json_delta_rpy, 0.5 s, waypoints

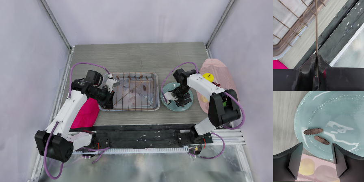R 228 -260 63, -14 7 -99, 92 37 -11, 60. L 171 168 172, 6 -59 -81, -71 -60 38, 2. Camera -154 37 941, 47 -1 -88, -5 -100 -1

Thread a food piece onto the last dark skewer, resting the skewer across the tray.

{"right": {"position": {"x": -13.0, "y": -3.4, "z": -3.0}, "rotation": {"roll": -7.5, "pitch": -1.2, "yaw": 7.5}}, "left": {"rotation": {"roll": 0.0, "pitch": -0.1, "yaw": 0.0}, "grip": 0.00}}
